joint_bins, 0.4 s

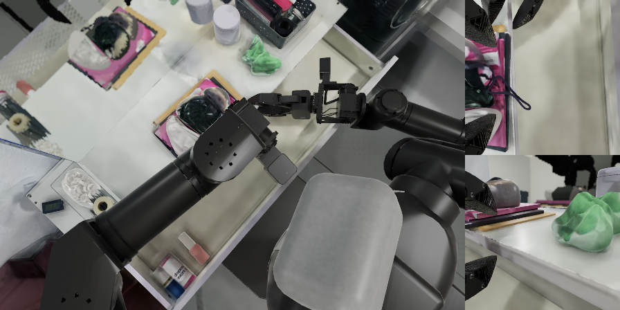R joints 45 -41 -18 -134 -129 18 -12, 371 -205 -5, 77 54 -33, -27 -19 -94, 60. L joints 73 165 81 -114 -1 6 -81, 341 -83 67, 18 -2 -98, 8 100 -1, 92. Camera 227 43 792, 11 -13 -99, -75 -66 0

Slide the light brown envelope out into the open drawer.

123 127 132 132 130 128 130 153 128 128 128 128 128 128 128 255
